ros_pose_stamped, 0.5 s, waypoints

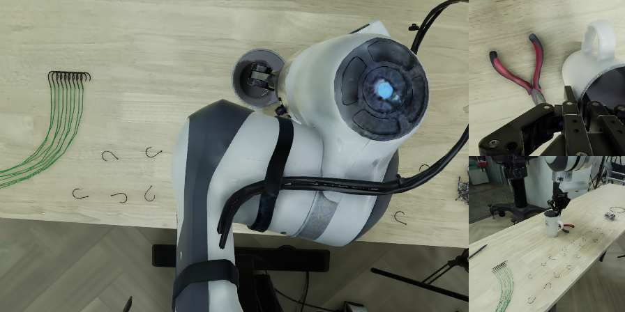R 652 -75 110, 1 9 -100, 24 97 9, 9. Camera 645 -10 751, -15 2 -99, 1 -100 -2
pose: {position: {x: 0.6525, y: -0.0750, z: 0.1101}, orientation: {x: 0.122, y: 0.991, z: 0.047, w: 0.001}}
gripper: {position: 0.0088}

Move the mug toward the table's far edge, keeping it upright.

pose: {position: {x: 0.6670, y: -0.0677, z: 0.1286}, orientation: {x: 0.125, y: 0.991, z: 0.049, w: 0.002}}
gripper: {position: 0.0000}
